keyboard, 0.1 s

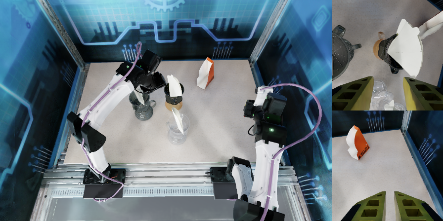R 351 670 408, 15 57 81, 98 -1 -17, 10. L -53 674 508, 28 86 42, 88 -41 24, 39. Camera 941, -2 87 49, 100 2 0

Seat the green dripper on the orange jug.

-
